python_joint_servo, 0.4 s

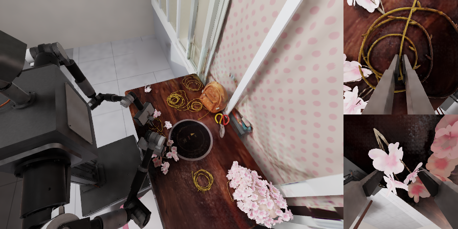R joints 121 -89 -123 -99 22 124 -4, 319 -132 34, -2 1 -100, 71 -70 -2, 55. L joints -91 -95 145 -114 2 99 -2, 380 79 20, 21 -28 -94, -79 -61 1, 4. Camera 315 -433 971, 21 48 -85, 92 -40 0
right.servo_j([2.107, -1.550, -2.147, -1.727, 0.382, 2.160, -0.067])
right.gripper.move(0.055)
left.servo_j([-1.596, -1.657, 2.534, -1.991, 0.041, 1.722, -0.034])
left.gripper.move(0.004)

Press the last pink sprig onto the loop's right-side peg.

right.servo_j([2.094, -1.549, -2.163, -1.699, 0.370, 2.121, -0.067])
right.gripper.move(0.043)
left.servo_j([-1.599, -1.655, 2.531, -1.989, 0.044, 1.720, -0.034])
left.gripper.move(0.000)
